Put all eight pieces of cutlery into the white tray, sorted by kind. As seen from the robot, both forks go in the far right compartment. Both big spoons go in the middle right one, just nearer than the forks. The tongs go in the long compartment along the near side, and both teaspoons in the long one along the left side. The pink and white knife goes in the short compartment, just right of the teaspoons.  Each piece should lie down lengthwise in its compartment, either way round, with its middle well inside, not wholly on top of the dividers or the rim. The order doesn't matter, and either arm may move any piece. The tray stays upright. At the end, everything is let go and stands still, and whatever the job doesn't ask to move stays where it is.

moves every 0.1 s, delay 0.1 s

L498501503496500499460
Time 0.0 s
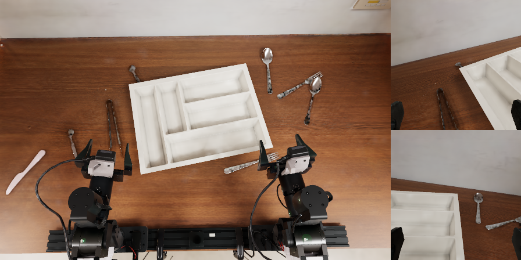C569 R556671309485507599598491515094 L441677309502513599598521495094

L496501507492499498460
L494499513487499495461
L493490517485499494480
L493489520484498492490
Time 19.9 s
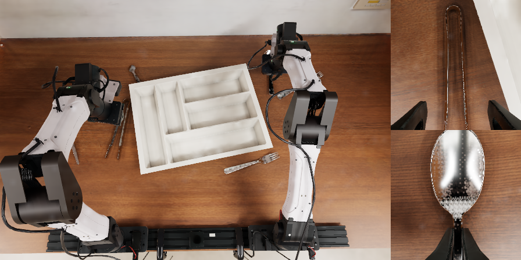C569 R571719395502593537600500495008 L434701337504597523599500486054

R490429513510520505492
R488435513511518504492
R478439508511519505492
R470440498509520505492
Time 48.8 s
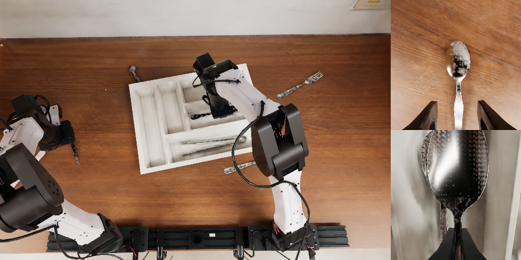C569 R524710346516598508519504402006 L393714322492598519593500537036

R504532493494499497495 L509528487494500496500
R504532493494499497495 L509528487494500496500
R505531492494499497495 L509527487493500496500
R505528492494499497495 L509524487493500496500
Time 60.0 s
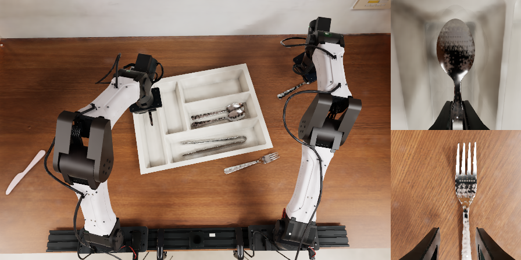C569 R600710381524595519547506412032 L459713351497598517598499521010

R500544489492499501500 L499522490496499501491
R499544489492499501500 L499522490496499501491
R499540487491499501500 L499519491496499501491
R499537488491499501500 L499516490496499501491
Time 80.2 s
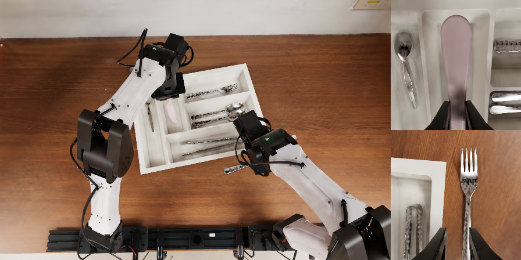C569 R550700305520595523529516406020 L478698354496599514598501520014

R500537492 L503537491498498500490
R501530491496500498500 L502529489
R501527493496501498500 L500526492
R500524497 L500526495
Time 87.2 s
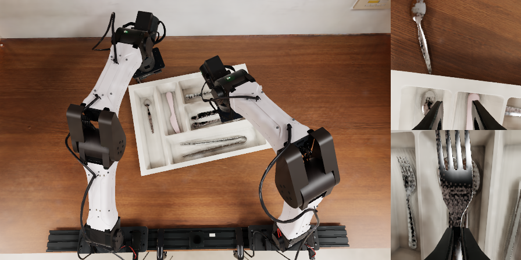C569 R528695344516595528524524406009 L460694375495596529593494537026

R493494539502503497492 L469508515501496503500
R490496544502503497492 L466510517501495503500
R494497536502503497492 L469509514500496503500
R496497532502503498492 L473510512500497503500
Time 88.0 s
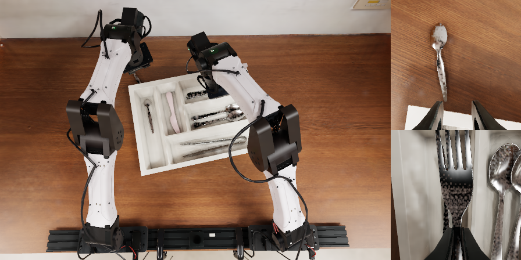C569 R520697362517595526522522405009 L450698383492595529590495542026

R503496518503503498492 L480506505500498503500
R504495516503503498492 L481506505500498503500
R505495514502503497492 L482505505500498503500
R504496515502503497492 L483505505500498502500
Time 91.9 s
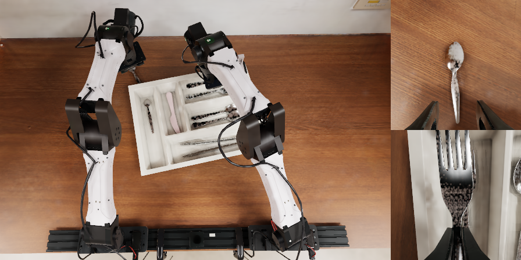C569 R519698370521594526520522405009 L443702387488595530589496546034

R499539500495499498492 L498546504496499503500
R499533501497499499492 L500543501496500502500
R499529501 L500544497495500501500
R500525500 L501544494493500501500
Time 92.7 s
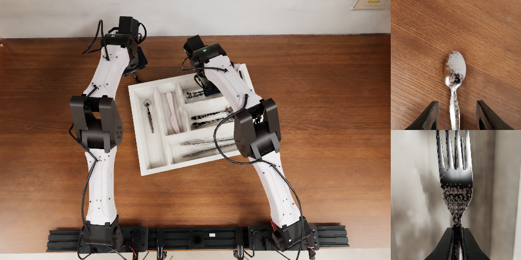C569 R519712370522595522520518404009 L442712390485594532589498546034

R500518500 L501541494494500501500
R500516500 L500540494494500501500
R500514500 L500537493494500501500
R500512500 L500532494494500501500
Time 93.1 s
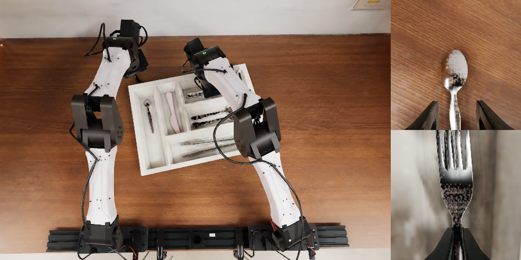C569 R519715370523595522520518404009 L442715390485594532589498546034

R499509501 L500531493494500501500
R499509501 L500530494494500501500
R500509501 L500530493494500501500
R500509501 L500530494494500501500
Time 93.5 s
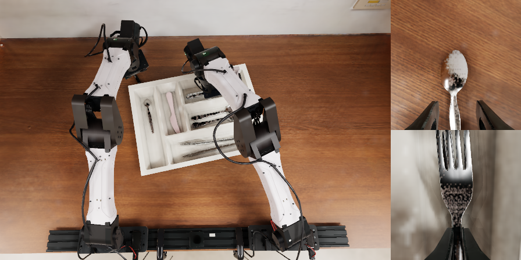C569 R519715370523595522520518404009 L442716390485594532589498547034

R500509501 L501526494495500501500
R500509500 L501517496497500500500
R500507500 L501505499
R499503500 L501502500
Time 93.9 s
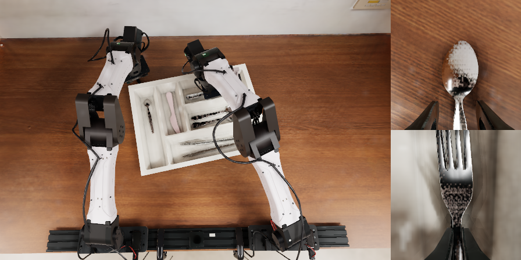C569 R519717370523595522521517404009 L441723388484595527588501547034

R499498501 L501502500
R499498501
R499498501
R499498501
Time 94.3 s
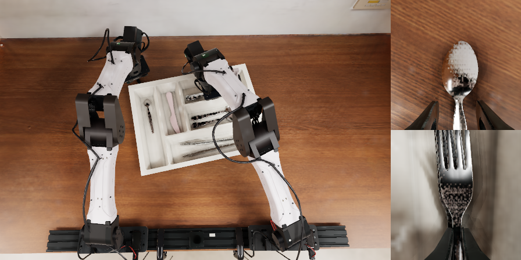C569 R519718370523595521521516404009 L441723388484595528588501547034

R499498501 L501501500
R499498501
R499498501
R499498501
R499498501
R499498501
R499498501
R499498501
R499498501
R499498501
R499498501
R499498501500500500514 L501501500500500500467
R499498501500500500513 L501501500500500500467
R500498501500500500510 L502501500500500500489
R502502498 L502501500500500500491
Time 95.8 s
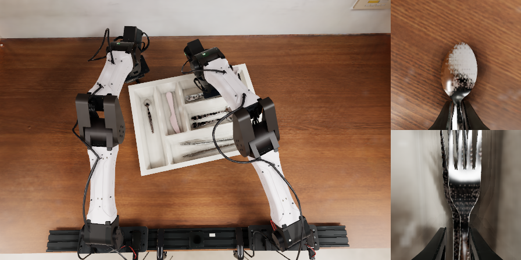C569 R519717371522595522521517404020 L441723389483595528588502547010

R502503497 L502501500500500500491
R502503498 L502501500500500500491
R501503498
R501503498
R501502499
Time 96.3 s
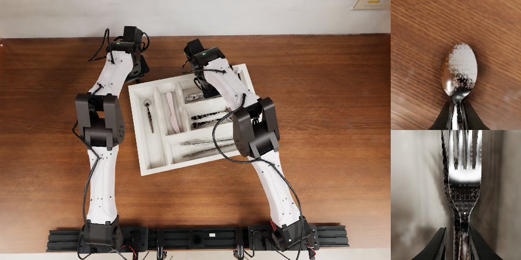C569 R519717371522595522521518404020 L441723389483595528588502547010

R501503499
R501502499
hold
hold
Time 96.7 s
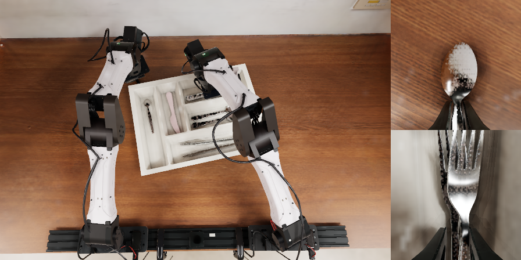C569 R519718370522595521521517404020 L441723389483595528588502547010

hold
R499493504502500501500 L496500500
R497486507504500502500 L490499501
R495471510505500503500 L481498502
R495458512507500503500 L472497503
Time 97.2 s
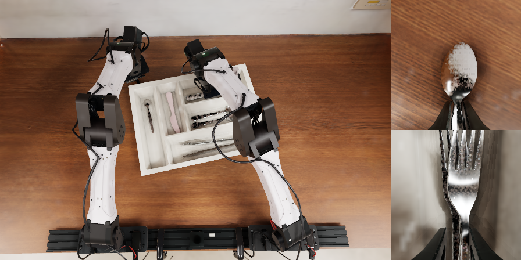C569 R519716371522595522521517404020 L441723389484595528588502547010

R494463511507500503500 L473497503
R498464505505499503500 L465496502
R501458500504497502500 L460495502
R500459501504497503500 L464495500
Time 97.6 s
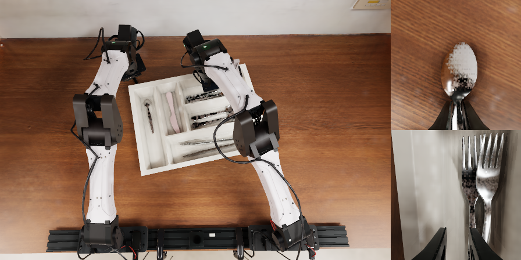C569 R518708373520595526521522405020 L438722390486595529589499546010

R502448501506496504500 L461494500
R505438499507496505500 L460493500
R505441498507496505500 L465492501
R510440494506496504500 L469486503501500502491
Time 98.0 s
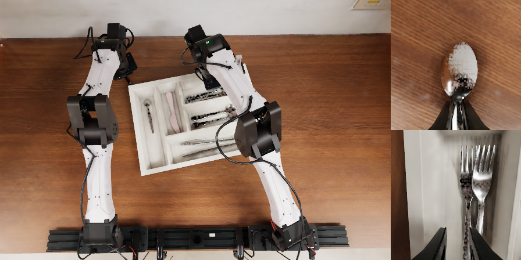C569 R519701372519595526524521405020 L430722391486595528589499546010

R515444486503495503500 L474479505503500502491
R514457485501496502500 L479478506504500502491
R516465484501496502500 L482463508507500502491
R518471481501496502500 L485449509510500503491
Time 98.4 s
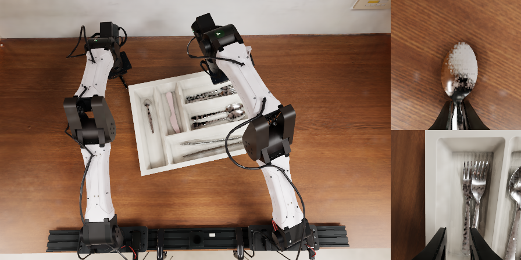C569 R523688369517594528527523406020 L425722392486595528589500546010

R521472479502495503500 L486437510512500503491
R515472485503496503500 L486437509512499503491
R516472484504496503500 L488424506513500503491
R509479488503496503500 L488430504511500503491
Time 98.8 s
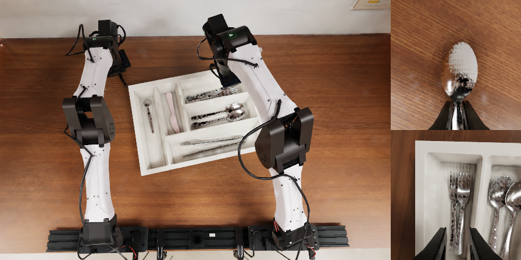C569 R529684364517595528529522407020 L425719393486594530589499546010

R514481484502496503500 L490425500511501503491
R518480482503496503500 L492423496510501502491
R515480484503497503500 L492431495509501502491
R515479483504496503500 L500437486506502502491
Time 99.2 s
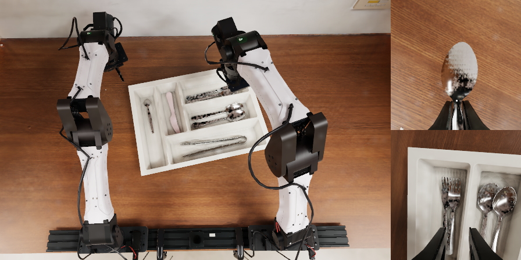C569 R534683360516595528531522408020 L425708393485593534589497545010

R516481482504496503500 L507446474502503502491
R521484476502495502500 L512450465499504501491
R516483482503496502500 L512452474502504501491
R516485482503496502500 L514454475505504502491
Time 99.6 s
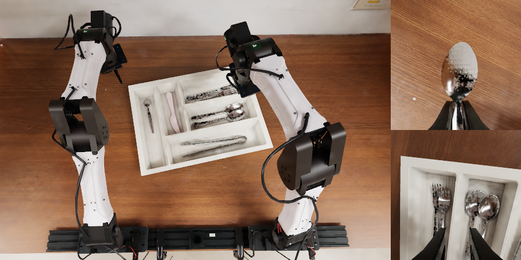C569 R540681355514595529533523408020 L428703385486594530590499544010

R516488480503495502500 L516459470506504502491
R521490476502495502500 L518461464506505502491
R516488482502496502500 L513460474507504501491
R515488482502496503500 L513461474507503501491
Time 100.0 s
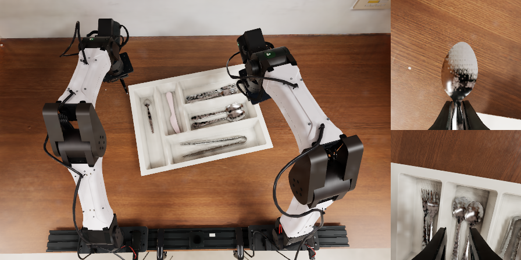C569 R546680349514595529536523409020 L435701375488595529592500539010

R516491479502495503500 L514465471507503501491
R520493475502495502500 L518468464506504501491
R514491481502496502500 L513467474507502501491
R513491482502495502500 L512469474507502501491
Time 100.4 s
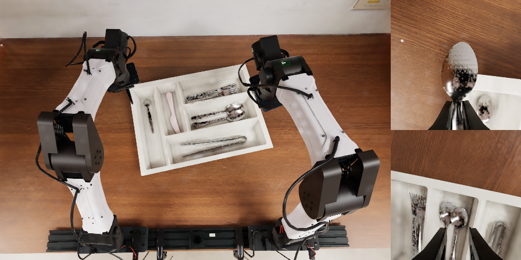C569 R552680344513595529537522410020 L441700366490595529594500535010

R515494480502495502500 L512473470507501501491
R519495476502495502500 L515476463505502501491
R514492481503495502500 L510474473506501501491
R513493481503495502500 L509475474507501502491
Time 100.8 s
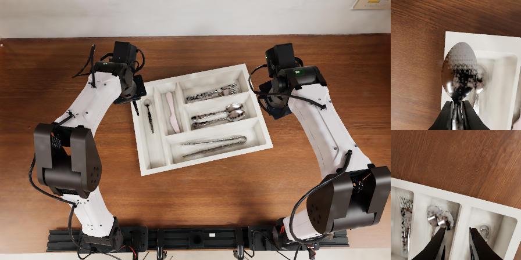C569 R559680338512595528539522411020 L448699354492596528595499530010

R514495480502495502500 L509478471506501502491
R518496476501495502500 L513480464505501502491
R512495482502495502500 L508478475506500502491
R512496481502494502500 L507479475507500502491
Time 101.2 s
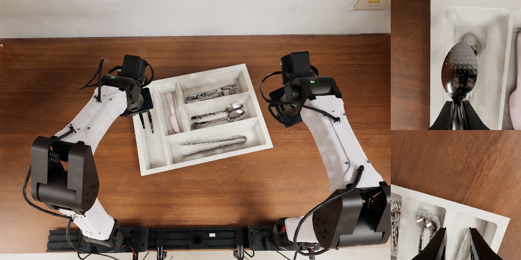C569 R564680333511595528541521411020 L454700345493596527596500527010

R513498479502494503500 L507482472506500502491
R516497477502495503500 L510484466506501502491
R511496482503495502500 L507482475507500502491
R508496484503494502500 L504483479507499502491
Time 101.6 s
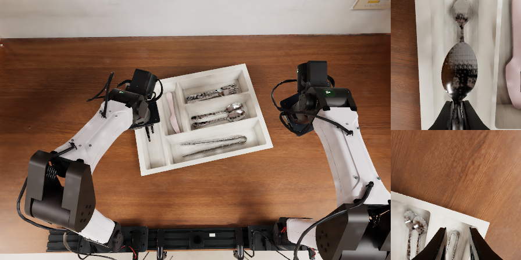C569 R571680326509596528543521412020 L460701333494596526597500523010

R507498485502495502500 L501484483507499502491
R507498486502495502500 L501485484506499502491
R504498488502496502500 L500484487507499502491
R502498488502496502500 L498484490507499502491
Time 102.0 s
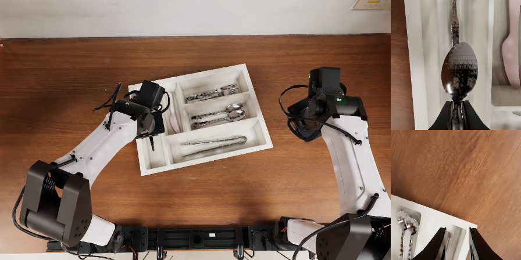C569 R574680323508596528545521413020 L463702327494597525598501521010

R501498489502496502500 L497484492507498502491
R501497490502497502500 L496484494507498501491
R500497490502497502500 L496484494507498501491
R500498490502497502500 L496484494507499501491
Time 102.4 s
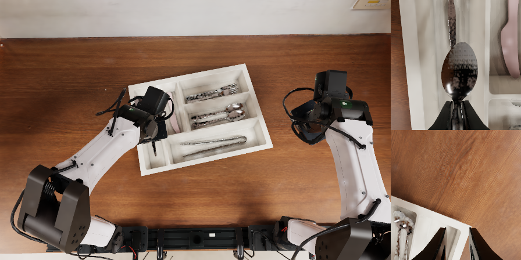C569 R576680321507596528547521414020 L465702323493597525598502521010

R500499489502498502500 L497484495507499501491
R499499491502498502500 L496484497507499501491
R497498493502498502500 L494483500507498501491
R496498494502498502500 L493483502507498501491
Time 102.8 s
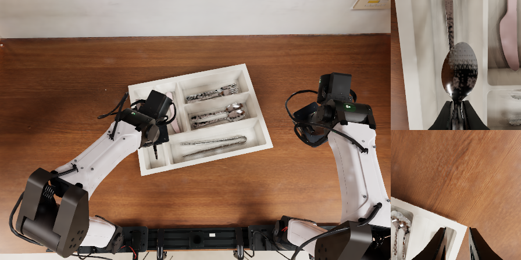C569 R577681320507596528547522415020 L466703321493597524598502520010

R496498494502498502500 L492483502507498501491
R496498494 L493483502507499501491
R496498494 L492483502507499501491
R497497496 L494485502506499501491
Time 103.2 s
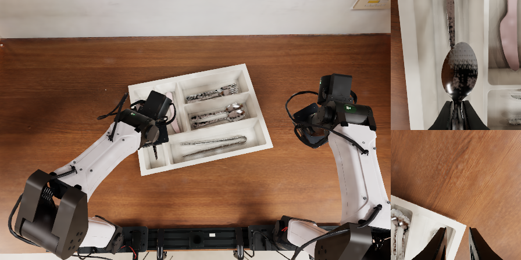C569 R577680319506596529548522415020 L466702321493596526598501521010

R498499498 L495490502504499501491
L496496501
L498499500
hold
